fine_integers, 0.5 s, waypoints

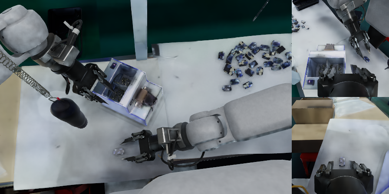R 199 85 33, -3 77 -64, 100 3 0, 45. L 347 102 158, -31 -48 -82, -83 55 -1, 37. Camera 121 23 879, 28 -3 -96, -12 -99 0
19853,8529,3307,-16705,-17215,-7747,4533,34687,10248,15837,12223,-22757,3896,3693

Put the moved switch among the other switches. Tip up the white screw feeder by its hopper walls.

20040,9815,1499,-16666,-17214,-7783,4580,33774,9011,12215,12154,-22774,3816,3752
